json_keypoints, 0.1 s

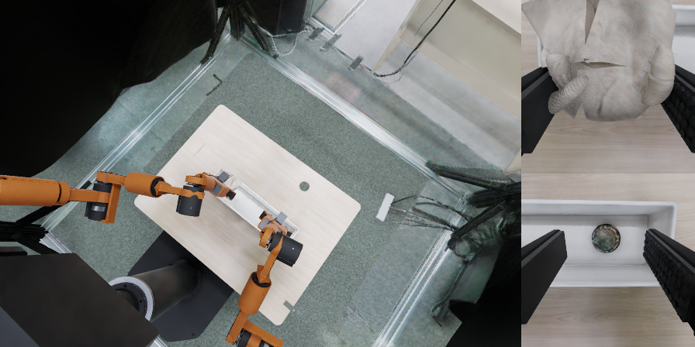R 468 -196 178, 23 0 -97, 0 -100 0, 56. L 448 36 188, 17 0 -99, 1 -100 0, 55. Camera 375 -192 1202, 19 15 -97, 62 -78 0
{"right": {"points": [441.0, -195.4, 294.5, 467.9, -157.9, 177.4, 468.1, -233.8, 177.8]}, "left": {"points": [428.5, 35.1, 306.6, 449.0, -1.9, 188.2, 447.9, 73.0, 188.3]}}

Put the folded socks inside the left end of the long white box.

{"right": {"points": [438.6, -195.4, 291.6, 465.0, -157.9, 174.4, 465.4, -233.8, 174.8]}, "left": {"points": [428.9, 35.7, 304.9, 449.2, 18.2, 186.5, 448.5, 55.6, 186.7]}}
